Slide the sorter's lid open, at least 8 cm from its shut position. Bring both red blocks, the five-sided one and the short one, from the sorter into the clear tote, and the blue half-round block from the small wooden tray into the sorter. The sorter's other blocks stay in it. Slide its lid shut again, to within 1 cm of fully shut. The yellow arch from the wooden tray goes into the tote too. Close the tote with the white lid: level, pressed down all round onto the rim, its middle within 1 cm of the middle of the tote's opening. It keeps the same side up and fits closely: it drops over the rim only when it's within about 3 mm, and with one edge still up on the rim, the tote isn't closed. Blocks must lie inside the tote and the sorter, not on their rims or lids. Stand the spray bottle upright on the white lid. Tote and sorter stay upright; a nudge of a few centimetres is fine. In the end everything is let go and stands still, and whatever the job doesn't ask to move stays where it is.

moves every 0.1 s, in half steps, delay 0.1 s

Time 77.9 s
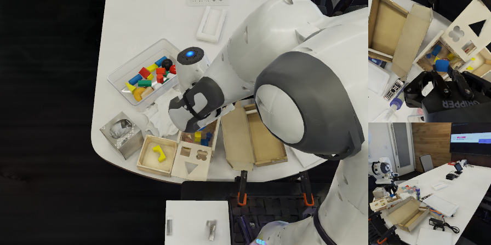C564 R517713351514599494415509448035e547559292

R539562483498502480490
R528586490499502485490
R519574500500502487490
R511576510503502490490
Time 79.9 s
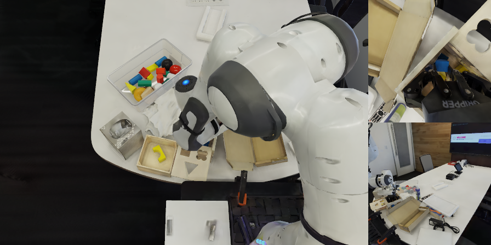C564 R522739347522597490416514448035e536575304

R506512513506500496490
R506512513504500495514
R505512510504500495506
R502508507503500497506
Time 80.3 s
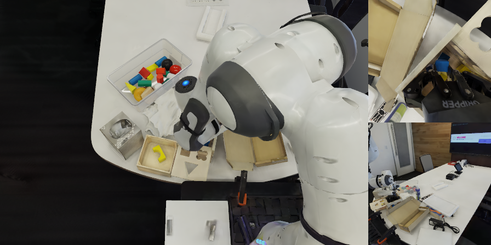C564 R523739348523597492416515448038e536575305

R501506504
hold
hold
hold
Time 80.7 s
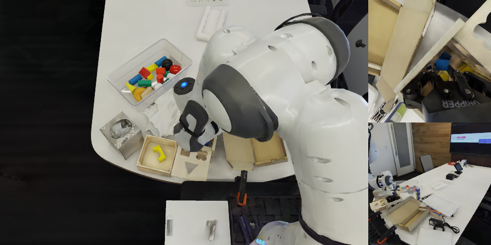C564 R523741349524597493416517448040e535576305

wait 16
R499478497
R499460497
R497442497
R499430496
R503418490
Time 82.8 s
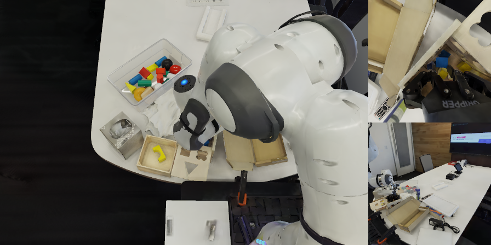C564 R522736350522597495416517449040e537573302

R506410489
R508388488495500496500
R509368486495498496500
R493362462496508499460
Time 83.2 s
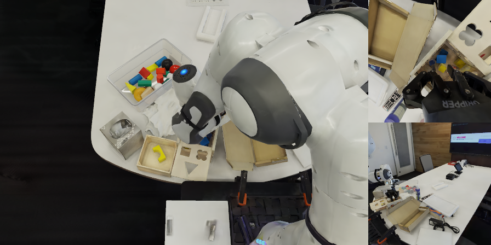C564 R522725351523597494415517450040e541565297

R479366436499518504460
R464408409500526506463
R453448390501534509472
R451482385501536509481
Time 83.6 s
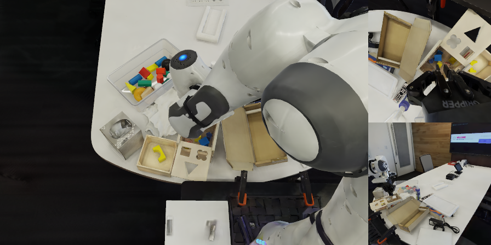C564 R518708345520598495411516457015e548555286

R450500389503538509491
R447506399505538510500
R447506403505540512500
R447504405505540512500
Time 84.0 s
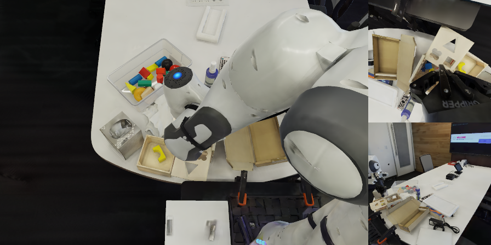C564 R512707330516599494405514473000e549551279

R446504407506540513500
R446502407506540513500
R461500433503530509500
R461500433503530509500
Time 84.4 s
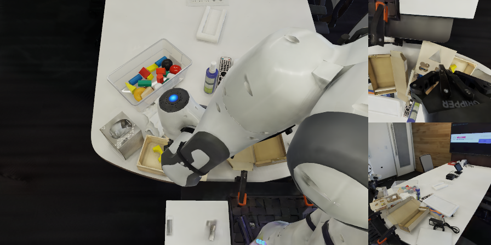C564 R504709317510599496401509490000e548550275

R457500431503532509500
R451502419505536510500
R447514411505538510500
R447526409505538510500
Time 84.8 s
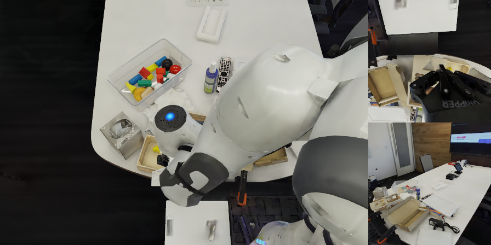C564 R498710308505600498400505505000e547550272

R457528425504532508500
R473552453501522504500
R485574481499516502500
R494584504500512500500
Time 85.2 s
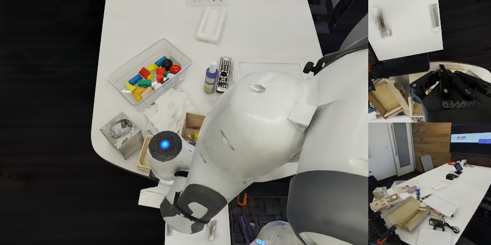C564 R493712297500600500402500518000e542551269

R497586516498508499500
R495566530499506497500
R495544542
R500524565
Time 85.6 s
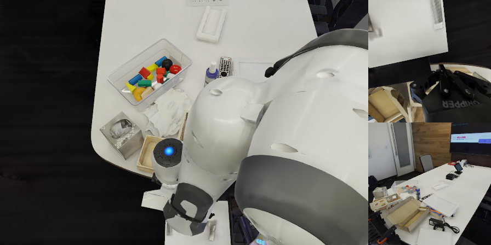C564 R494721298500600500402500521000e535556274

R508512585
R508510572
R513510578
R516510581
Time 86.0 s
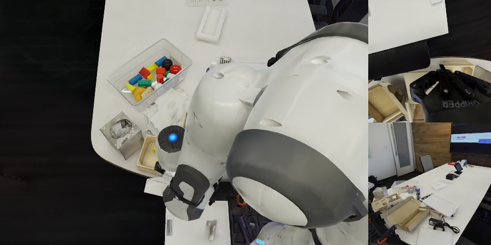C564 R496722309499600501403498523000e535558279

R516512581
R518512581
R514512574495498496500
R511512563495496496500
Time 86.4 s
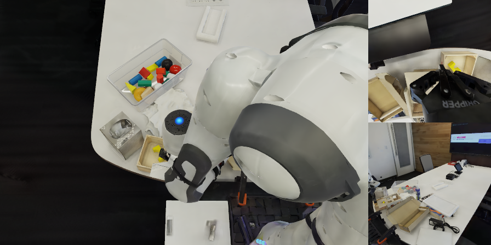C564 R499722319498600502403498523000e538558283

R508512553495496496500
R505514542495496496500
R500514527495498496500
R497514522495498496500
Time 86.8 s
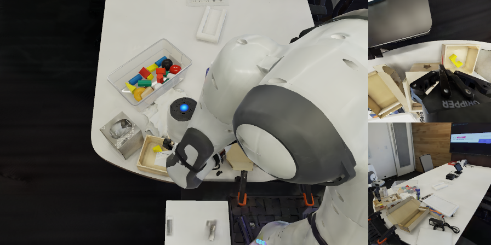C564 R501721327498600502403498523000e540559287

R498514520495496496500
R500512521495496496500
R501512523495496496500
R501512523495498496500
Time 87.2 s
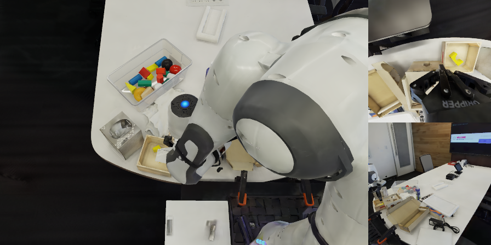C564 R501721329498600502403498523000e540559288

R501512523495498496500
R499512516495498496500
R496514511495496496500
R496514507495496496500
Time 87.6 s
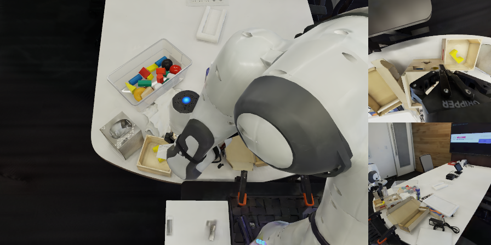C564 R502721331498600502403498523000e541560289

R494514504495496496500
R497512503495498496500
R497512503495498496500
R497512503495498496500
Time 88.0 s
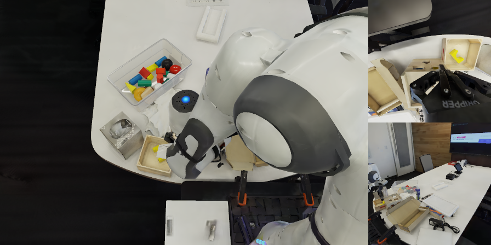C564 R502722332499600502403499523000e540560289

R497508503
R497506503
hold
hold
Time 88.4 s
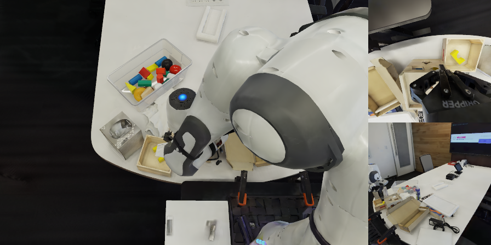C564 R501723332500600500402500522000e540561291

hold
R501496498
R501496498
R501496498
R501496498
R501496498
R501496498
R501496498
R499474491
R494452486
R478434484500488500500
R462424481500476500500
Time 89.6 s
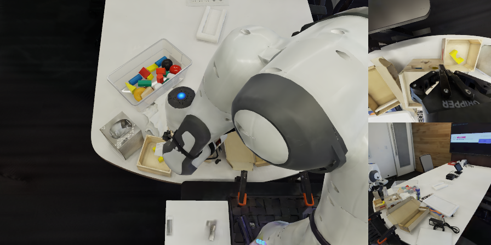C564 R500721332500600500402501521000e541560290

R451444488500464500536
R446468497502458501536
R444494509502452501533
R444512518501450498524
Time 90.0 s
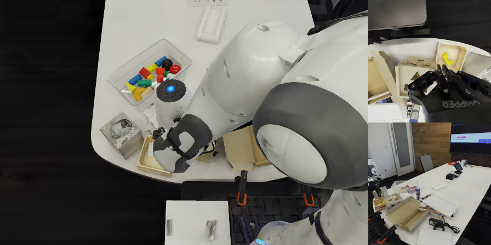C564 R493712331499600500400499504016e544556285

R443522521501450498516
R441530527501450498507
R455530521501464498500
R460530521501466498500
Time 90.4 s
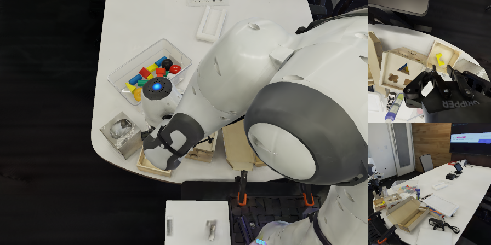C564 R485713332499600500402499480036e541558287

R462528519501468498500
R463524517501468498500
R470520515499476497500
R474520515499480497500
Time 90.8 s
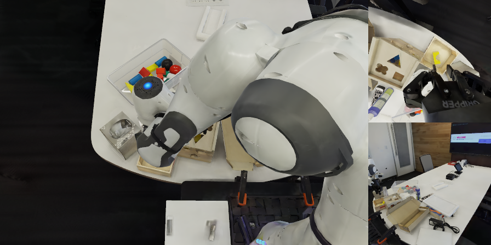C564 R480714334500600500406500466036e539561290

R477520513500482500500
R477520513500482500500
R479520512501482498500
R484518510501486498500
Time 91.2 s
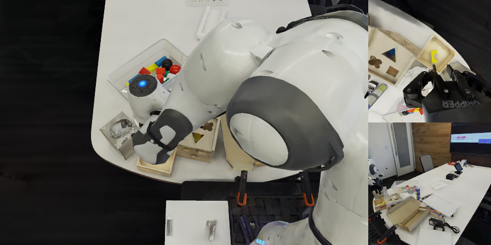C564 R477715335500600500409499458036e538563291

R484518510501488498500
R483518507501486498500
R487516506500490500500
R490516505500492500500
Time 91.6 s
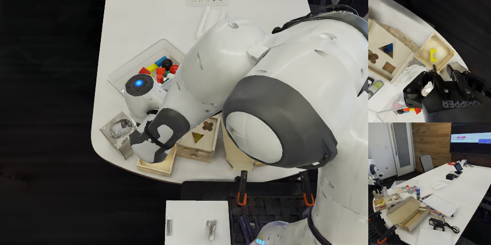C564 R475716336500600500412500453036e537564292

R494514506
R496514505
R496514505
R497514503
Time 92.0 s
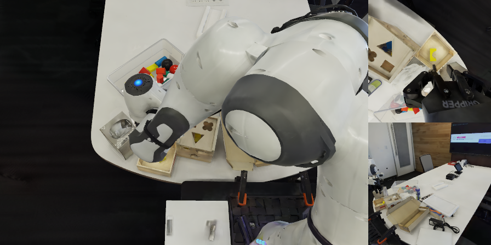C564 R474716336500600499413499451036e537564293

R497512503
R497510503
R497504501
R497502501
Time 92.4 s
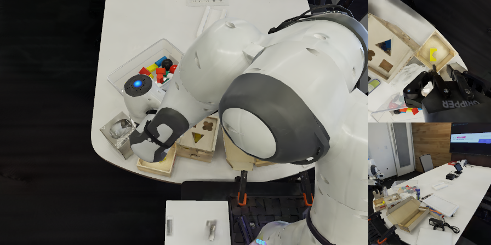C564 R474718337500600499413500450036e536565294

hold
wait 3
R513520500503502497500
R523540501506502494500
R537566502509502490500
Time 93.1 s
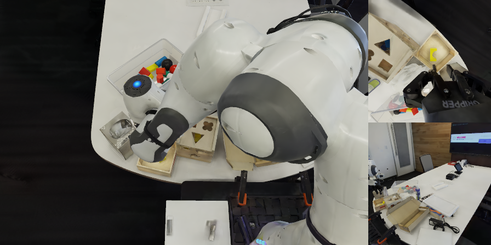C564 R474719337501600500413501450036e536566294

R543584503512500489500
R535576503509500490500
R521576500508500496500
R507572504
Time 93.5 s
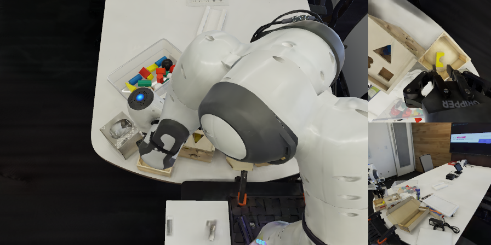C564 R480729336507600503413507451036e531571296

R501554511
R498552512
R496548513
R496542513
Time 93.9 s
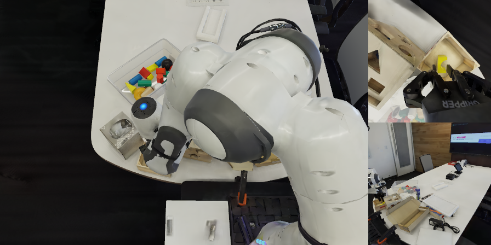C564 R481738336507600503413507451036e526577298

R496540511
R496534511
R496530511
R496526511
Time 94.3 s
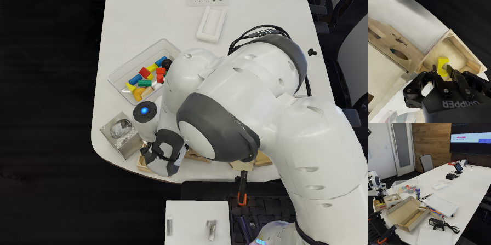C564 R481743336507600503413507451036e524581299

R498518512
R498516512
R498516512
R498518512
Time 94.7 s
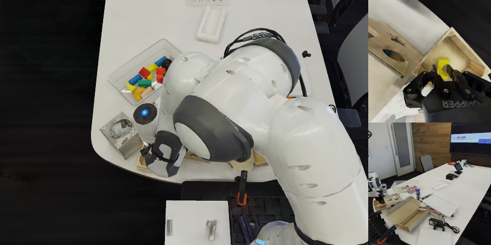C564 R481746336507600503413507451036e523584300

R499516510
R499512510
R499506510
R499502510
